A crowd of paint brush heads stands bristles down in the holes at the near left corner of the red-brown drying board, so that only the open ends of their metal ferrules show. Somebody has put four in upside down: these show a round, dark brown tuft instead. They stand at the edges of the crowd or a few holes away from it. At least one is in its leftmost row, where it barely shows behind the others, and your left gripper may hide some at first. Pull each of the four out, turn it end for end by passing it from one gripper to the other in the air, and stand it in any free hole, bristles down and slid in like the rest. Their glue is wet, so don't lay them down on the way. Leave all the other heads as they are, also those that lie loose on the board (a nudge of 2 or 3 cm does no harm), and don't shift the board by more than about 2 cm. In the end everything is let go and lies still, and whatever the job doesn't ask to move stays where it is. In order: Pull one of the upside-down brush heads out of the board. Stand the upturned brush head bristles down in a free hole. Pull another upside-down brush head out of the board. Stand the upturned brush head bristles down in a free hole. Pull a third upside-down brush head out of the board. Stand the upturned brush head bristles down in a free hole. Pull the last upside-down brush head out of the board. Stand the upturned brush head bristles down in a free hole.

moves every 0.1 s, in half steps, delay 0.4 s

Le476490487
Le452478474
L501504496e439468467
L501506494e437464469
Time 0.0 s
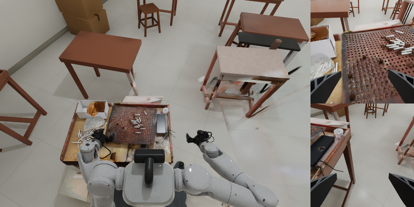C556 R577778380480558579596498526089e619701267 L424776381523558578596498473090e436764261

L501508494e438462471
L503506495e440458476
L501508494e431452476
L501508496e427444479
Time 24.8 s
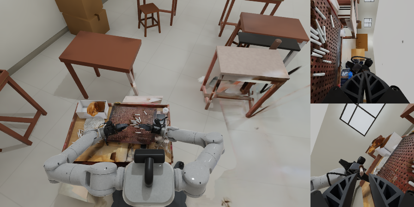C556 R476768388403491521505582557021e593726340 L460768390593499537498400501003e381722303

hold
hold
hold
hold
hold
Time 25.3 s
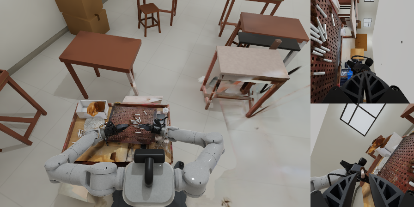C556 R476768388403491521505582557021e592726341 L460769389593499537498400502003e381723303

R492500500500498500500
R485500503500496498500
R487500504
R489498504
R489500502
R489498502
R491500504
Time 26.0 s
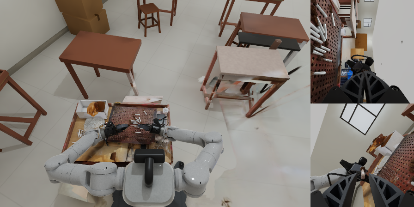C556 R474768388402492519504582557021e591726341 L460769389593499537498400502003e382723303

R493500503
R493500503
R491500502
R493500503500502500480
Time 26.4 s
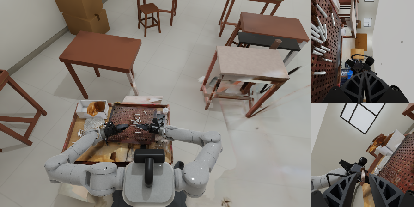C556 R472768388402492519504582557021e590726342 L460769389593499537498400502003e382723303

R500500502500502500480
R500500500500500500492
hold
hold
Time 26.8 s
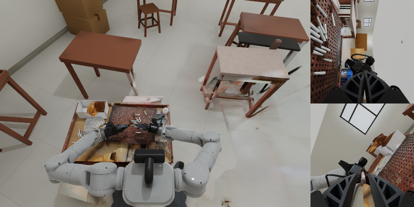C556 R471768388402492519504582557015e589727343 L460769389593499537498400502003e382723303

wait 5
L500500500500500500519
L500500500500500500519
L500500500500500500514
hold
hold
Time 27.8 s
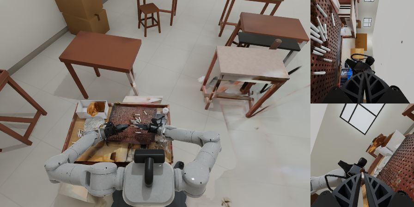C556 R471768388402492520505582557006e589727343 L460769389593499537498400502005e382723303

hold
hold
R506498501500500492496 L492500498502500511500
R510496500500500482496 L486502499502500519500
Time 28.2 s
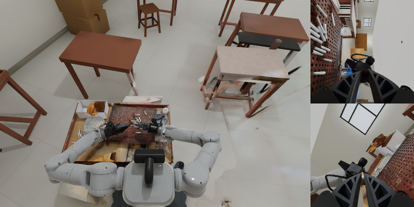C556 R471768388402492519505582557006e590725343 L460769389593499537498400502021e381722303

R520490504500500471496 L474500499502500529500
R526488503499500465496 L466500497503500535500
R533488507499500463496 L456498497505500538500
R535490509499500463496 L450500494505500538500
R534494513499500463496 L449504488504500540500
R532494513499500463496 L450506486504500540500
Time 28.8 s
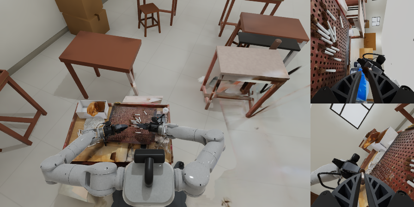C556 R474768389403511520521580556006e594718342 L455771388592517537518402501021e379716300

R530498514499500463496 L452508486504502540500
R527498516499500463496 L452510486504502540500
R525500517499500463496 L454510485505500538500
R522500515499500463496 L455512483505500538500
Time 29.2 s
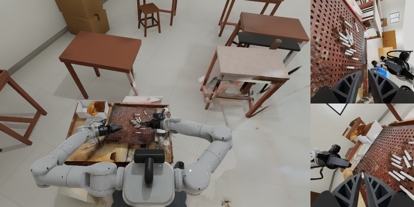C556 R480768391410538519542572555006e598707342 L445773386583541537544410499021e377705295

R521504517499500463496 L455514483502502539500
R519506516499498463496 L454514485502500539500
R518510520499498463496 L456514485505500538500
R518512520499500463496 L456518483505502538500
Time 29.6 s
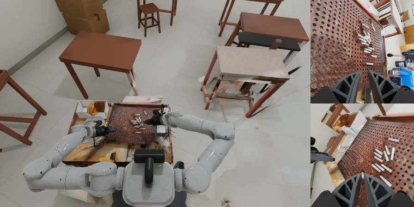C556 R486769394422559519559561554006e597699343 L437777383571559538565424497021e376698291

R516516520499500463496 L458522483503502537490
R513518517499500463496 L460522484503500537490
R509520516499500465496 L466524487503500535494e504480501
R505518513500498469496 L474526487500502529500e501488506
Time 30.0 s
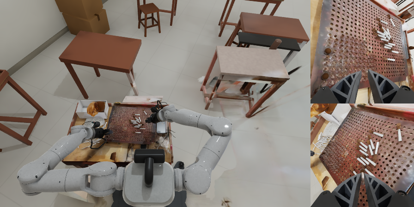C556 R491772397443581517574541553006e589691348 L426782379549578539585448496021e377691287

R504516511501498476496 L481526484499502524500
R501508506500500488496 L491514492500500512500
R499508504498500487496 L498512498500502510500
R501512504499502484496 L494516499501500516500
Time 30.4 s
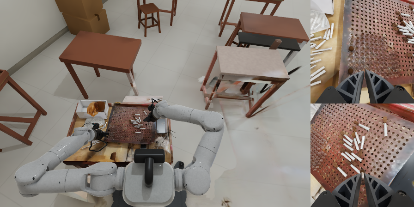C556 R494776400465592516582522553006e579686352 L418786377529587541596471495012e377688286

R497510505501500484496 L498516498501500516500
R497508504501500486496 L502512498500502512500
R497506504500500488496 L500510500500502510500
R497504504499500494496 L502504498
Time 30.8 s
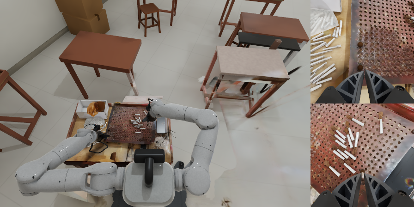C556 R494778401476596515584513553006e572684355 L416790376518589541598483495012e377689287

R499504504500500492496 L502506498501500506500
R500508502498500487496 L500508502502500513500
R496508501499500485496 L504510503501502515500
R495504503500500492496e465486501 L506506501500502508500
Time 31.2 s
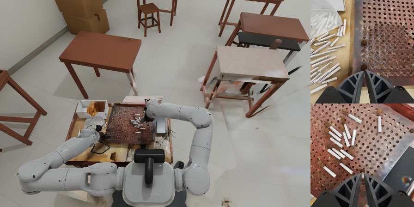C556 R493779401483597515584506553006e565683356 L415792376512591541599490494012e376691288

R497502504e482486498 L506502499
R501500504
hold
hold
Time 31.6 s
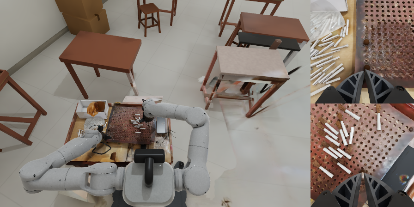C556 R493781401491599514585500553006e560683357 L415793376504591542600498494012e376694289

hold
R500502502502502500496 L502506500
R500504502 L502510502
R500510498 L501516506
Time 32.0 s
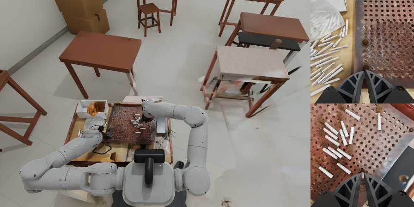C556 R493781401491599514585500553006e558682357 L415793376504591542600498494012e376695290

R498512498 L499518506
R500514498 L501520506
R500514500 L499518506
R500516500 L499514504
R500520500e492500500 L498510500
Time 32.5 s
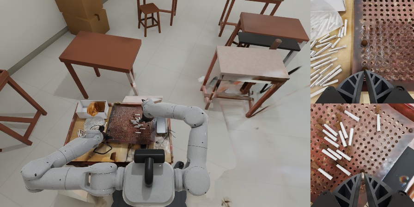C556 R493782401491598515585499553006e558682357 L416795378504591542600498494012e376697291

R500520500e492500500 L498508500
R502520502 L498504500
R500520502
R500522500
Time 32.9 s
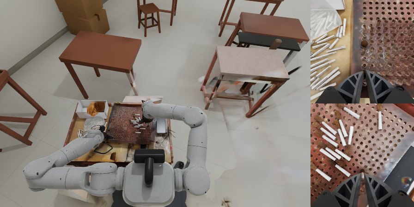C556 R493785401491598515585500553006e558683357 L416798379504591542600498494012e376699292

R500520500
R500520500
R500520500 L500502498500500500488
R500520500 L502502498500500500488
